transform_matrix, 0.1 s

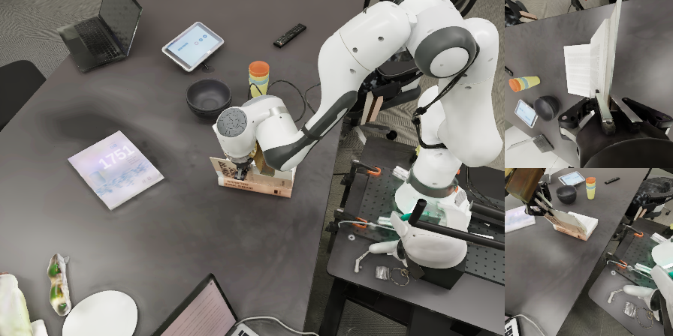R 506 185 182, 10 -40 -91, -19 89 -41, 16. Camera 152 926 1166, 26 -58 -77, -91 -41 0
matrix: -0.977 -0.192 0.097 0.506 -0.215 0.893 -0.395 0.185 -0.011 -0.407 -0.913 0.182; gripper: 0.016

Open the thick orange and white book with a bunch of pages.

matrix: -0.982 -0.150 0.118 0.513 -0.191 0.782 -0.593 0.214 -0.003 -0.605 -0.796 0.164; gripper: 0.008
